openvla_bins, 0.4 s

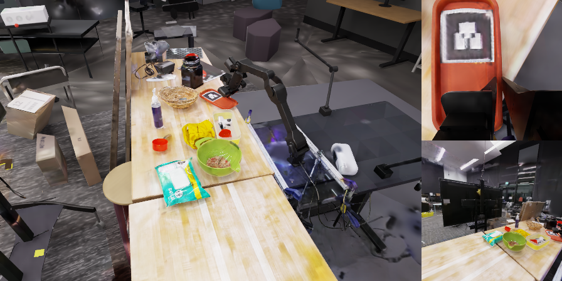R 105 -265 1575, -27 53 80, 72 -44 53, 6. Camera 831, 0 -77 -64

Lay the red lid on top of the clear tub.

137 124 65 119 149 148 0
